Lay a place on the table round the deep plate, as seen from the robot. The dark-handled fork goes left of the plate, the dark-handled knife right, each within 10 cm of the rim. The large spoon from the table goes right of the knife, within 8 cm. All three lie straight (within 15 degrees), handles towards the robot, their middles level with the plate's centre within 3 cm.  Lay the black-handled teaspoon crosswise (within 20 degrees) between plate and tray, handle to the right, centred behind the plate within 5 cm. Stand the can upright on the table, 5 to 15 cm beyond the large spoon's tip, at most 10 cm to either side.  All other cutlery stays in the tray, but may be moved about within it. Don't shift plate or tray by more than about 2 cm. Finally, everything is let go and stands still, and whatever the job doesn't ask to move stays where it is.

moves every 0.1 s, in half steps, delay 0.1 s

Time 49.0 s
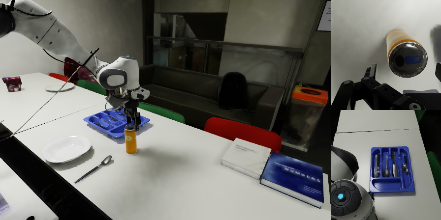C525 R463619456501600501444499583087e371502400

R456404542498504502500
R442432573496508501500
R425470607496528501500
R416498628496546501500
R415514634498566502460
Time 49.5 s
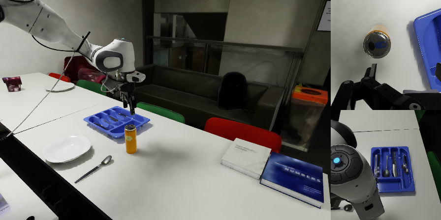C525 R456606469501600503448498586087e365499400

R423524635500578502460
R434528630502588500460
R442528629504594501460
R446528630506598499460
R448528630506600499469
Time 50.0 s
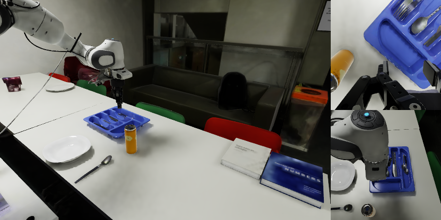C525 R439610495502600505493496600052e361503410

R447528636506596499478
R444530642508592501487
R446550644508580501500
R448568642506570501500
R459608620502550498500
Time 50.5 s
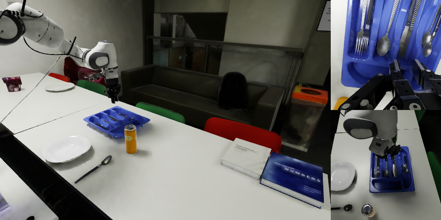C525 R425614520504600508545491589025e358511422

R470638603500534498500
R489658569500524498500
R502664547500518498500
R513638526502514498500
R514608516502510500500
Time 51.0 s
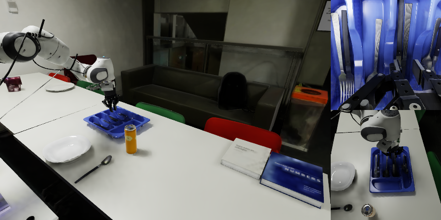C525 R418639534506600508558490581025e357527435

R511568512502510500500
R509542511502508500500
R509520509502508500500
R507508507502508500500
R507504505502508502500
